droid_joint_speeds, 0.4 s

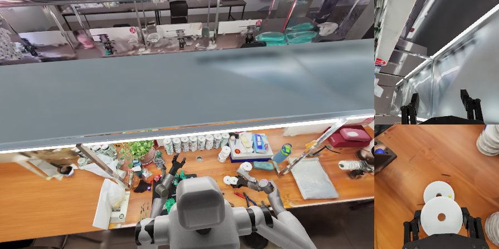R joints -40 48 15 -105 16 16 45, 305 -313 64, 46 51 -73, 74 -67 0, 67. L joints 14 10 8 -102 -131 34 -4, 445 69 270, 77 -57 30, 9 56 82, 71. Camera -80 50 1267, 63 -4 -77, -9 -100 -3

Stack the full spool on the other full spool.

[0.20, -0.02, -0.21, 0.04, -0.04, 0.08, -0.07, 0.25, 0.00, 0.00, 0.00, 0.00, 0.00, 0.00, 0.00, 0.00]
